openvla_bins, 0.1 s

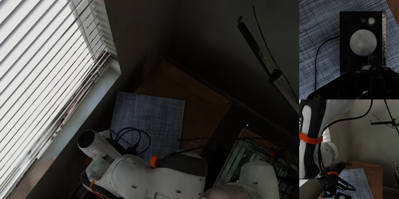R -120 284 1363, 28 45 85, -57 79 -23, 0. Camera 1474, 0 -28 -96

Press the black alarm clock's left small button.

128 129 131 128 128 128 0
